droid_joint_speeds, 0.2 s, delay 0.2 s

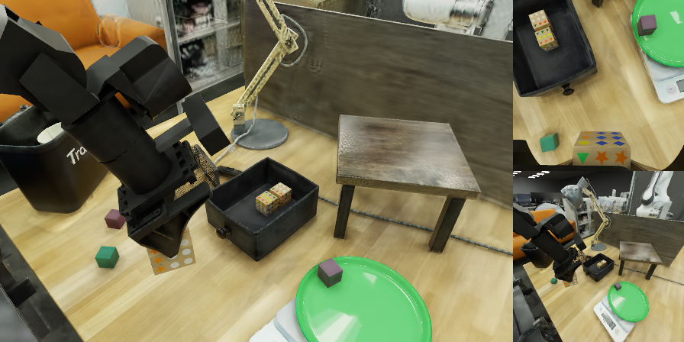R joints -18 94 54 -26 5 11, 307 -108 126, 37 -22 -91, -50 -87 1, 53. Camera 143 -405 468, 61 51 -60, 63 -78 -2

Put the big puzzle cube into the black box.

[0.09, 0.94, 1.26, -0.36, -0.20, -0.42, 0.48]
